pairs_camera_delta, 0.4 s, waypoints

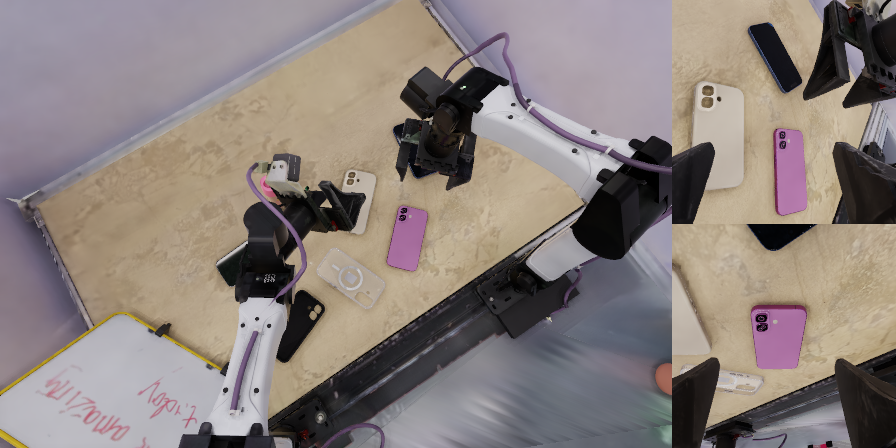R 189 -96 758, 3 22 98, 97 21 -8, 90. L 5 -55 689, 53 -70 47, 73 9 -68, 90. Camera 837, 0 -20 -98

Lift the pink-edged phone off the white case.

R: position x=-19 y=+53 z=+4 rotation rx=+17.1 ry=+0.7 rz=+2.3 grip=+1 | L: position x=-5 y=+26 z=-45 rotation rx=-7.2 ry=+15.5 rz=+0.6 grip=+1
